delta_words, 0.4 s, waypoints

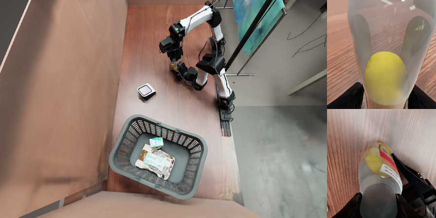R 61 920 703, 0 100 0, 99 0 13, 31. L 72 1021 696, -71 23 67, 68 0 73, 39. Camera 1072, -1 94 35, 100 1 0

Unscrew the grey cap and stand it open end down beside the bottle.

R right 2 up 4 ccw 18 close 11 L left 2 near 2 ccw 1 close 8
